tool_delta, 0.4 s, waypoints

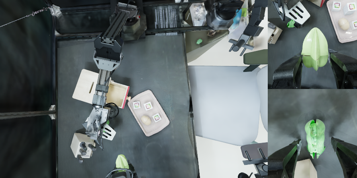R -160 789 -110, -1 100 -6, 87 -2 -49, 56. L -43 605 -227, -18 82 55, 95 0 31, 43. Camera 810, 0 99 12, 100 0 0

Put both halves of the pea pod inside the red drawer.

R503498503501502501466 L500499500500499500490
